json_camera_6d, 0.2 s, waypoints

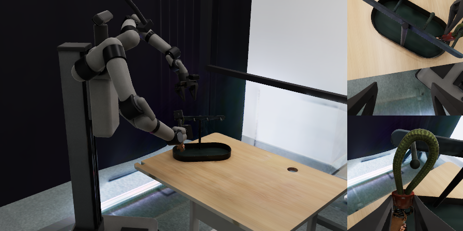R 36 81 1999, -2 -4 100, 99 -17 1, 25. L 81 -87 2107, 24 96 -12, -83 14 -53, 64. Camera 889, 0 -94 -34
{"right": {"position": [0.036, 0.081, 1.999], "rotation": [-0.169, -0.985, -0.042, 0.985, -0.170, 0.009], "gripper": 0.025}, "left": {"position": [0.081, -0.087, 2.107], "rotation": [0.498, -0.224, -0.838, -0.834, 0.141, -0.533], "gripper": 0.064}}

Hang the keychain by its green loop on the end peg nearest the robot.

{"right": {"position": [0.036, 0.080, 2.013], "rotation": [-0.171, -0.985, -0.028, 0.985, -0.171, 0.013], "gripper": 0.000}, "left": {"position": [0.082, -0.088, 2.108], "rotation": [0.502, -0.222, -0.836, -0.832, 0.141, -0.537], "gripper": 0.065}}
